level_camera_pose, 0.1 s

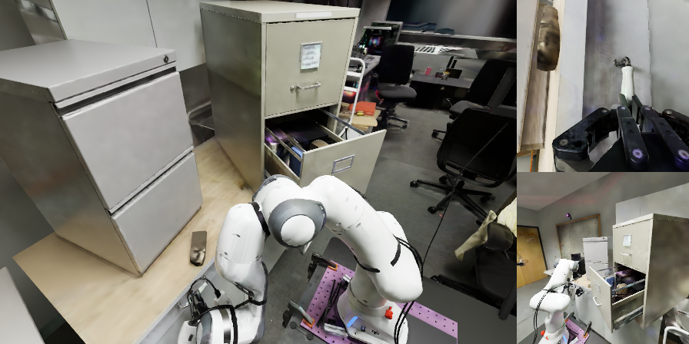R -226 922 468, -40 37 83, 36 90 -23, 12. Camera 839, 0 60 80, 100 0 0
R444730367460537583536590477012

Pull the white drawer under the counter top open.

R455730359462542582540588474000
